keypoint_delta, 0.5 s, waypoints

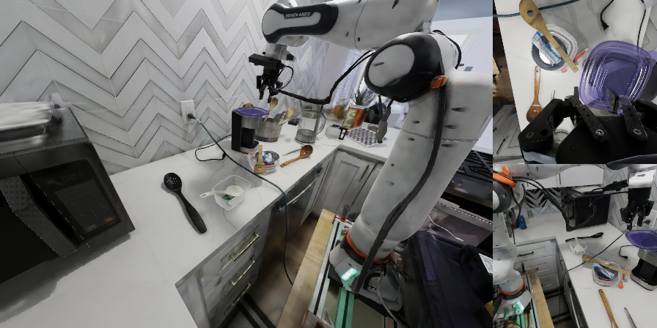R 101 133 832, -10 99 11, -73 -15 66, 48. Camera 480, 3 53 85, 100 -6 0

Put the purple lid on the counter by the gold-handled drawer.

R487567499496500487514500515
